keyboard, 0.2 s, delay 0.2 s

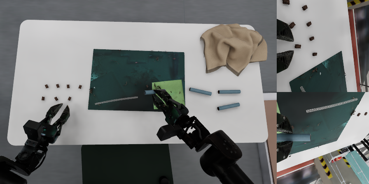R 113 766 132, -52 48 71, 23 -72 65, 17. L -284 816 76, 23 57 79, 96 0 -28, 21. Camera 850, 5 98 17, 100 -5 0

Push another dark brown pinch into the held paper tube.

R> x7 L> d4 f10 w9 e1
